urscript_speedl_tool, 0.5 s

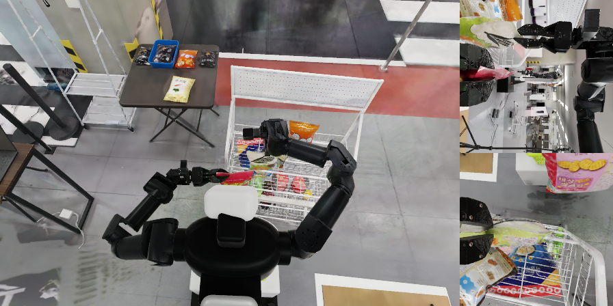R 175 1133 682, 0 100 8, -3 -8 100, 11. L -23 1124 553, 100 0 6, 6 3 -100, 9. Camera 1409, -1 86 52, 100 1 0

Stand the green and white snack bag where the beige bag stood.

speedl(in_tool([0.092, 0.074, 0.005, -0.05, 0.00, -0.03]), a=5) # right
rq_move(241) # right
speedl(in_tool([0.000, 0.000, 0.000, 0.00, 0.00, 0.00]), a=5) # left
rq_move(245) # left
